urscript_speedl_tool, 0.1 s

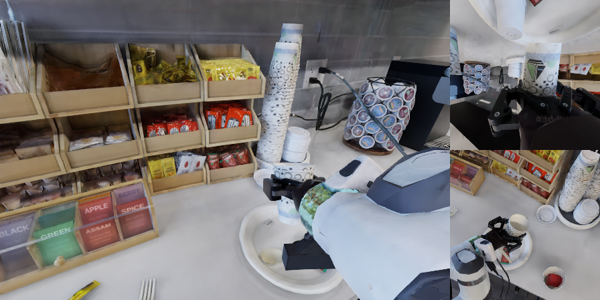R 155 284 396, -1 36 93, -100 2 -1, 82. Camera 416, 1 48 88, 100 -2 0

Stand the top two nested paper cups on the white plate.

speedl(in_tool([0.052, -0.003, 0.022, 0.01, -0.29, 0.00]), a=5)
rq_move(17)
